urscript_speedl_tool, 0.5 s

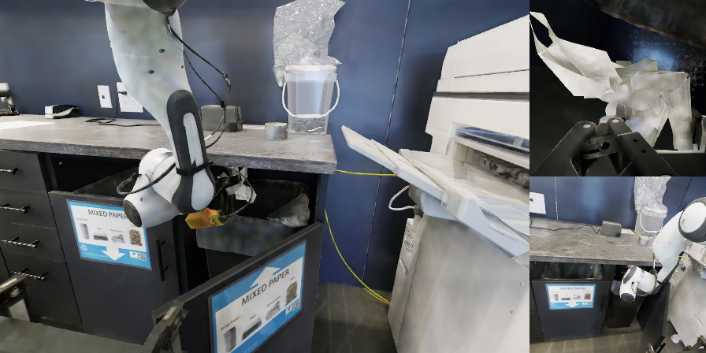R -100 278 802, 54 5 84, -79 36 49, 52. Camera 162, 1 31 95, 100 -2 0

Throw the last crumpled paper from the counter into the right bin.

speedl(in_tool([-0.003, 0.002, 0.020, -0.02, -0.04, -0.04]), a=5)
rq_move(0)
